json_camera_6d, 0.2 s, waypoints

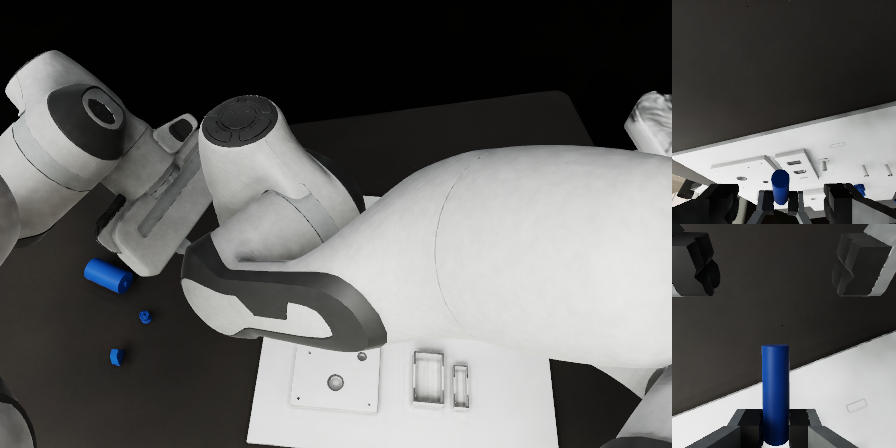R -89 52 765, -1 51 86, 43 -77 47, 13. L -155 14 767, 63 64 43, 43 -76 49, 49. Camera 765, 0 -53 -85
{"right": {"position": [-0.089, 0.052, 0.765], "rotation": [-0.901, -0.377, 0.216, 0.434, -0.770, 0.467], "gripper": 0.013}, "left": {"position": [-0.155, 0.014, 0.767], "rotation": [-0.643, 0.123, 0.756, 0.433, -0.757, 0.490], "gripper": 0.049}}

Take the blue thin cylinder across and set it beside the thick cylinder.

{"right": {"position": [-0.091, 0.053, 0.769], "rotation": [-0.909, -0.352, 0.223, 0.416, -0.772, 0.481], "gripper": 0.000}, "left": {"position": [-0.152, 0.015, 0.758], "rotation": [-0.641, 0.131, 0.756, 0.415, -0.769, 0.485], "gripper": 0.050}}
